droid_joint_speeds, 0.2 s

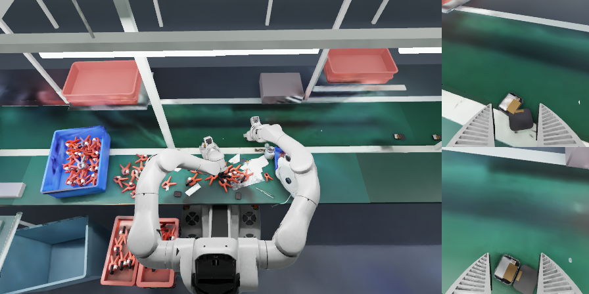R joints 7 -32 -120 -63 123 -31 -19, 740 -194 40, 51 8 -86, 17 -98 1, 71. L joints -13 5 140 -92 -161 -38 55, 658 82 41, 66 24 -71, 35 -94 1, 65. Camera -85 -25 1367, 49 1 -87, 0 -100 -1

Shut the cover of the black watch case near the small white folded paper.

[0.00, -0.01, 0.01, -0.01, -0.01, 0.00, 0.00, 0.40, 0.00, 0.00, 0.00, -0.01, 0.00, 0.00, 0.00, 0.44]
